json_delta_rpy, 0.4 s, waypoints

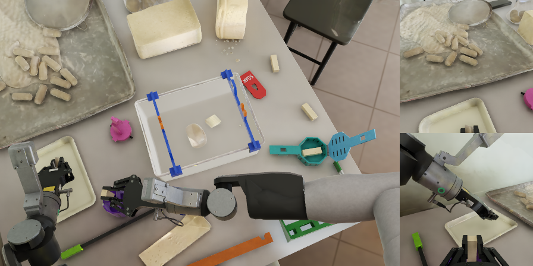R 407 155 93, 48 87 -15, 88 -48 0, 13. L 535 251 46, 75 -16 -64, -20 -98 0, 13. Camera 181 27 968, 30 -12 -94, -38 -93 0

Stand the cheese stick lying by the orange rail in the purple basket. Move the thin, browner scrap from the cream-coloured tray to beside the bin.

{"right": {"position": {"x": -3.3, "y": 0.1, "z": -12.8}, "rotation": {"roll": -0.3, "pitch": 0.2, "yaw": 0.4}, "grip": 0.15}, "left": {"position": {"x": 0.0, "y": 0.0, "z": -0.1}, "grip": 0.11}}
